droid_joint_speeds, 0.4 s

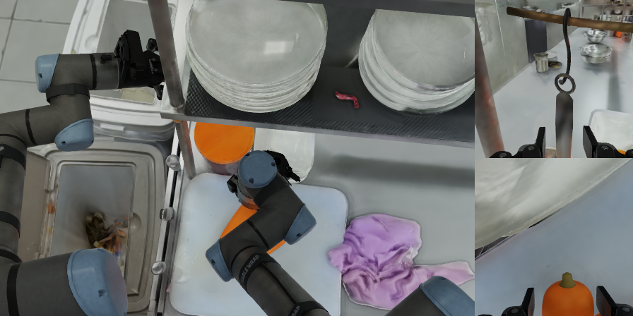R joints -48 -109 -111 -50 90 77, 488 -44 47, 0 0 -100, -57 -82 0, 63. L joints -74 -115 -91 -59 20 83, 722 110 306, 29 -90 -34, -95 -31 0, 40. Camera 133 -35 1460, 32 3 -95, 8 -100 0

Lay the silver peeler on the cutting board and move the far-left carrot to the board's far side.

[0.00, 0.00, 0.00, 0.00, 0.01, -0.01, 0.95, 0.00, 0.00, -0.01, 0.01, 0.00, -0.01, 0.99]
